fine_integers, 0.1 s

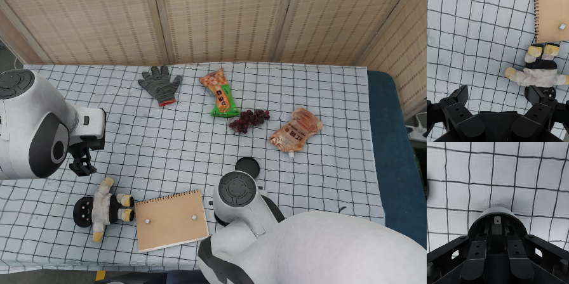R 267 -56 54, 0 0 -100, -100 -2 0, 16. L 391 313 181, -1 1 -100, -99 -13 1, 85. Camera 154 -18 874, 38 1 -93, 4 -100 0
26680,-5605,5417,-22370,22011,-4,1600,39087,31270,18124,-23639,20690,183,8490

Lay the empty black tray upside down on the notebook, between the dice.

26536,-6255,10297,-22453,22019,-40,1988,39089,22444,16405,-25290,18663,-13,8500
